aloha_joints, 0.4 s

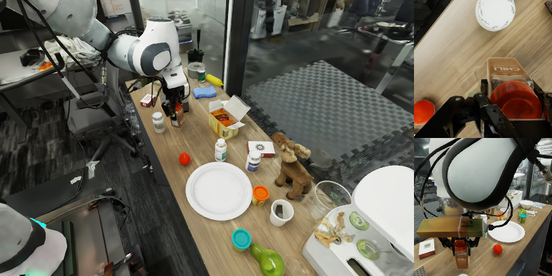R joints 22 19 6 -118 -6 138 77, 529 274 104, 3 0 -100, 73 68 2, 44. Camera 342 -364 644, 31 62 -72, 89 -45 0
[0.386, 0.326, 0.100, -2.067, -0.099, 2.410, 1.351, 0.54]

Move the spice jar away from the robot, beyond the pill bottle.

[0.434, 0.458, 0.102, -1.765, -0.081, 2.213, 1.462, 0.05]
